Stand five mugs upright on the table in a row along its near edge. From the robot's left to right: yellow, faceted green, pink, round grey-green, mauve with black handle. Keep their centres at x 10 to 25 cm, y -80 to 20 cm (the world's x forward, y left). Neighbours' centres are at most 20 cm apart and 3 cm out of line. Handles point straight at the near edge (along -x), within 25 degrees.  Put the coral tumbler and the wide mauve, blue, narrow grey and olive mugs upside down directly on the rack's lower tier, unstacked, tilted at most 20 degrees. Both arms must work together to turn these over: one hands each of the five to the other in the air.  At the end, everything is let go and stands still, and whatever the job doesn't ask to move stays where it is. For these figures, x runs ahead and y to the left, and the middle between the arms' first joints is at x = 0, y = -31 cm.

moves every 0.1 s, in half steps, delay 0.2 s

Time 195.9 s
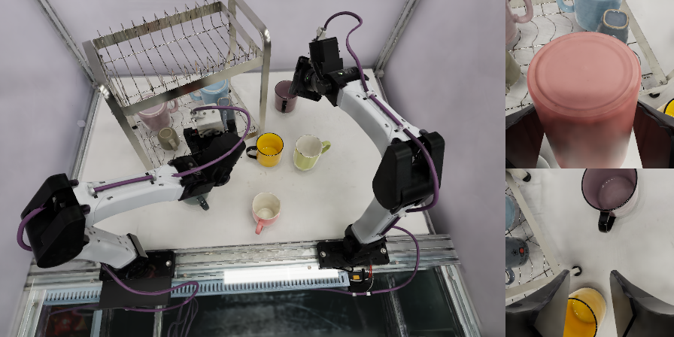C562 R528666407483566573596528497038 L469665368482529594598494520076

R538574589493506449500 L470500500501488516490
R538552553495508462500 L468502500499488516490
R538532533496508470500 L470504498499490516490
R546518507496512476500 L478506498499494512490
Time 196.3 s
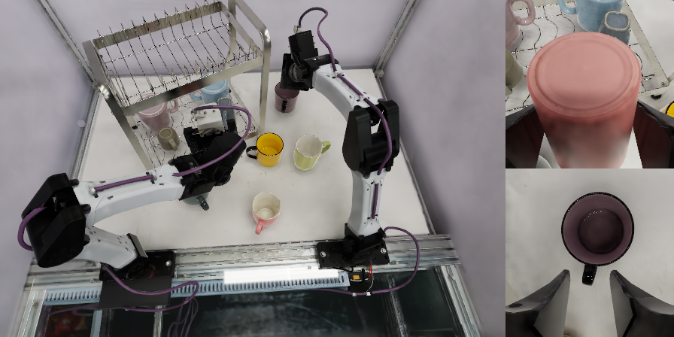C562 R526680426492571570599510501038 L469664368480528594598496522076

R550510495496512478500 L488504497499498508490
R553510490496514478500 L496504498
R553510490494514478500 L498506498
R553512490493514479500 L500506498
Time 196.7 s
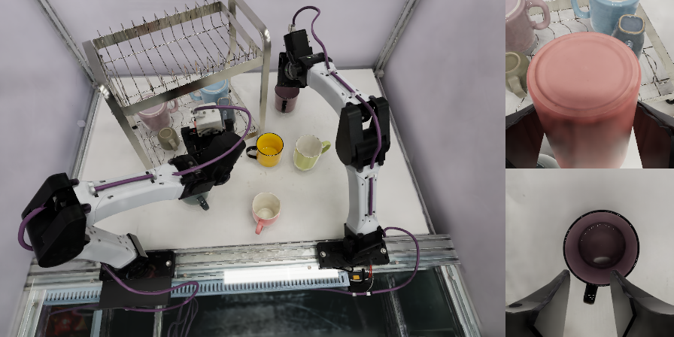C562 R524682430493570571600507502038 L466664368476527593597501525076

R551510489493514479500 L500506498
R549512489493512481500 L500506498
R541508491495512484500 L500506498
R530504496499510488500 L500506498
